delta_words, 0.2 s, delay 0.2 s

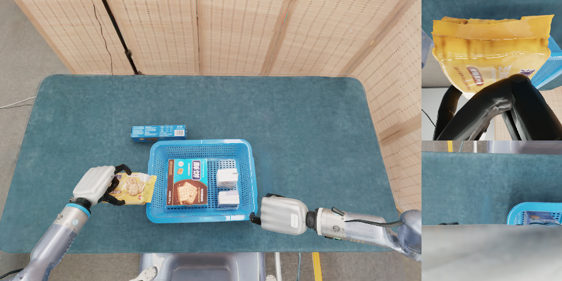R 186 675 59, 11 99 0, -99 11 -4, 92, tips -25 76 134, -32 152 135, -34 78 85, -46 79 69, -62 78 62. L -235 692 129, 71 70 -3, 5 -1 100, 68, tips 24 85 126, 39 141 134, 37 79 83, 48 81 66, 63 82 57. Camera 856, 2 93 38, 100 -2 0

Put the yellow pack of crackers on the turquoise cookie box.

R right 0 open 6t500500500i500500500 L right 61 up 4 away 28 tipleft 1 close 7t500500500m500500500
